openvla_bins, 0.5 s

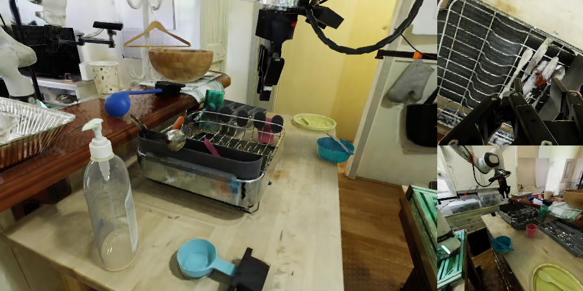R 102 -121 552, -7 83 55, 1 55 -83, 34. Camera 396, 4 -90 -44

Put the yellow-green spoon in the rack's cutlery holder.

156 119 165 138 105 105 101
